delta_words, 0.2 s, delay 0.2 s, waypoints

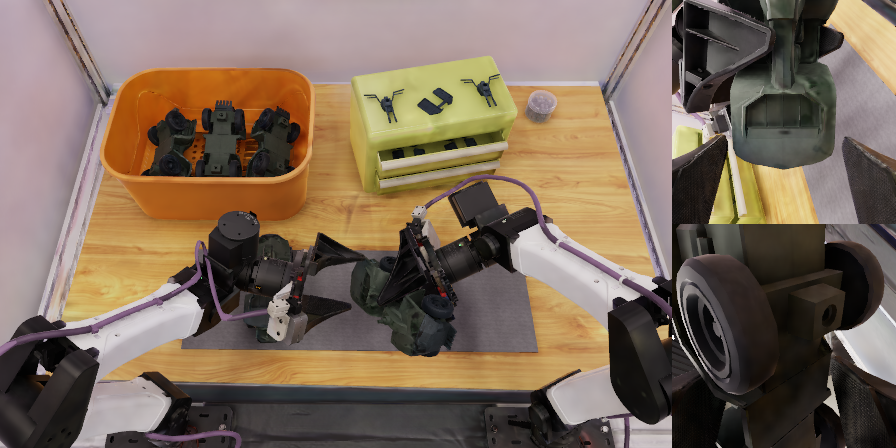R 78 785 319, -89 35 -30, 42 87 -24, 69. L 11 786 363, 97 14 -18, -22 79 -57, 83. Camera 969, -1 86 51, 100 1 0

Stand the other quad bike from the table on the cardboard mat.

R up 1 tipaway 0 close 41 L right 9 up 3 away 5 tipaway 0 open 1
